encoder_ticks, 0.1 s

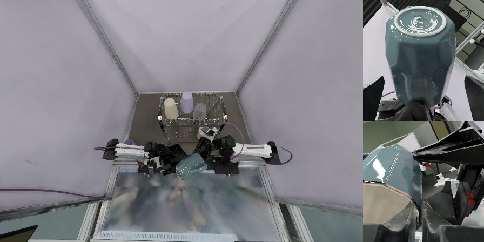R joints 81 46 33 46 -28 48, -54 -17 411, -35 80 49, 67 58 -46, 6. L joints -89 52 27 70 39 34, -82 24 418, -62 -56 56, -65 -4 -76, 92. Camera -165 14 960, 50 3 -87, 1 -100 -3
2971,2567,2419,2569,1725,2590,6,1040,2638,2360,2842,2496,2433,92

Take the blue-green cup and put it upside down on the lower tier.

2971,2567,2419,2567,1725,2590,0,965,2671,2427,2754,2415,2534,92
